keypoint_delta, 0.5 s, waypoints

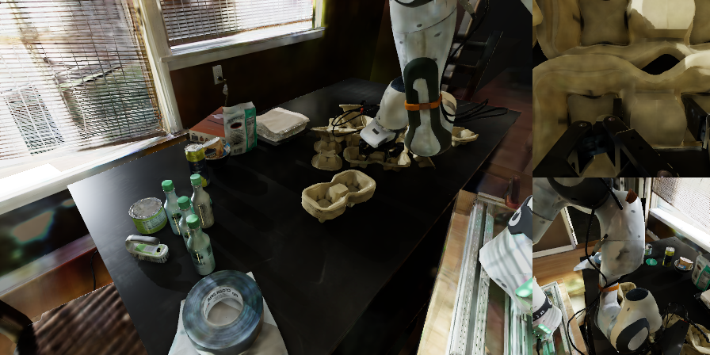R 372 513 805, 9 91 41, 97 1 -23, 59. Camera 540, -2 58 81, 100 4 0

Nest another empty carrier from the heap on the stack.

R498392492539502489460501508
